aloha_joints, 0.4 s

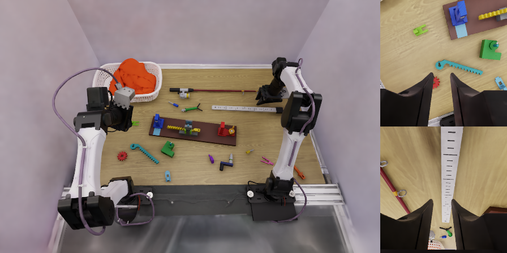R joints -7 128 112 -69 -1 85, 451 -319 71, 6 2 -100, -100 4 -6, 27. L joints 5 60 63 -57 18 23, 249 292 212, 60 -25 -76, -40 -92 0, 27. Camera -183 49 938, 49 -1 -87, -1 -100 1
[0.094, 1.043, 1.107, -0.987, 0.315, 0.395, 0.31, -0.121, 2.242, 1.949, -1.211, -0.021, 1.487, 0.32]

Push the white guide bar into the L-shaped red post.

[0.094, 1.043, 1.106, -0.987, 0.315, 0.395, 0.31, -0.124, 2.263, 1.929, -1.219, 0.018, 1.502, 0.33]
